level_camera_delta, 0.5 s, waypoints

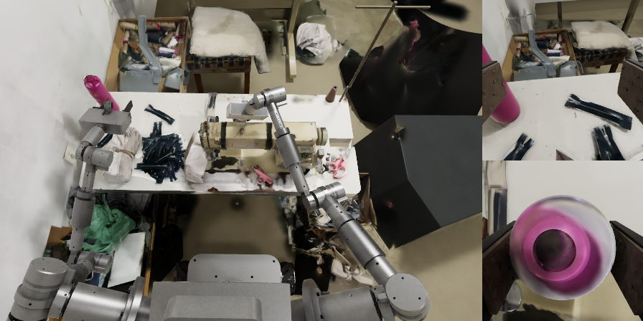R -7 1090 635, -20 92 32, 98 19 5, 51. L -477 975 632, 9 44 89, 99 2 -11, 78. Camera 1207, -1 93 37, 100 1 0

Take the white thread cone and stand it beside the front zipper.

R501452499511500501461 L543478493494521508501
